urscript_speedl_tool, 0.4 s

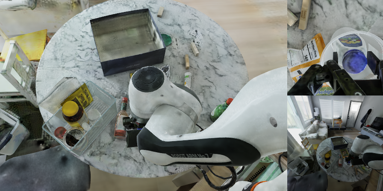R 18 711 227, 0 100 -1, -100 0 -9, 52. Camera 848, 2 89 45, 100 -3 0

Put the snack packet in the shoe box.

speedl(in_tool([-0.030, -0.021, -0.110, 0.04, 0.22, -0.84]), a=5)
rq_move(104)
